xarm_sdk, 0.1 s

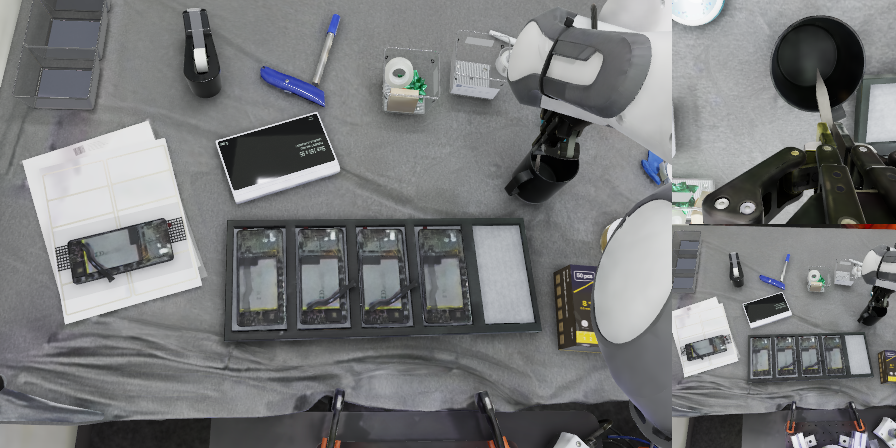R 565 -188 158, -3 -1 -100, -100 6 2, 7. Camera 154 182 899, 35 -7 -93, -1 -100 7
arm.set_servo_cartesian([565.0, -188.3, 158.1, 178.6, -0.5, -93.2])
arm.set_gripper_position(70)

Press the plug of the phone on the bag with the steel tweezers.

arm.set_servo_cartesian([570.1, -190.6, 141.0, 180.0, -1.1, -93.3])
arm.set_gripper_position(0)
